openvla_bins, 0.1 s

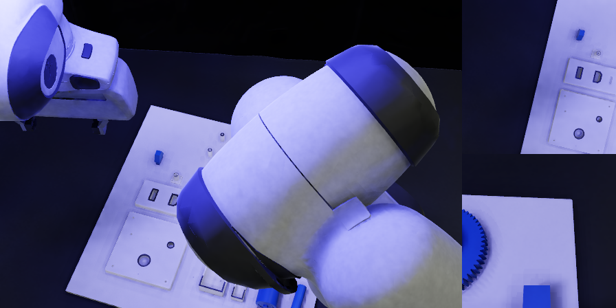R 167 61 1062, 13 8 99, 97 21 -14, 23. L -216 -39 809, 0 55 84, 100 5 -3, 78. Camera 958, 0 -54 -84

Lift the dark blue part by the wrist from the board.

128 128 128 128 128 128 82 128 128 128 128 128 128 255
